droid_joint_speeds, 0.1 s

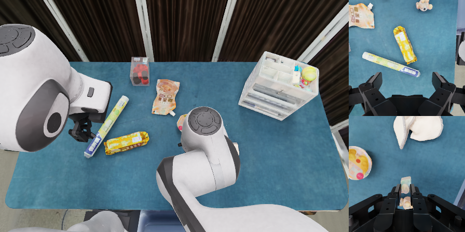R joints 5 -16 32 -160 15 145 46, 308 -38 150, 0 0 -100, -92 -39 0, 16. L joints 0 -41 0 -153 1 112 44, 330 255 325, 1 1 -100, -100 -1 -1, 85. Camera 162 7 861, 36 4 -93, 12 -99 0

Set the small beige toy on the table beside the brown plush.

[-0.19, 0.58, 0.31, -0.05, -0.36, 0.59, 0.45, 1.00, 0.00, 0.00, 0.00, 0.00, 0.00, 0.00, 0.00, 0.00]
